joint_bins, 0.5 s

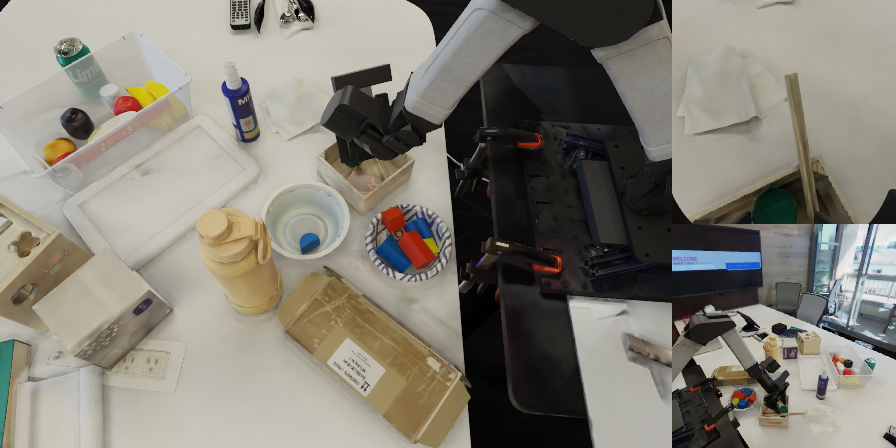R joints -10 136 66 10 41 47, 409 -164 60, 25 -71 -66, -94 -35 3, 52. Camera 424 341 723, 3 -45 -89, -100 -7 0

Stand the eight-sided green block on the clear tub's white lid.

128 128 128 128 128 128 181
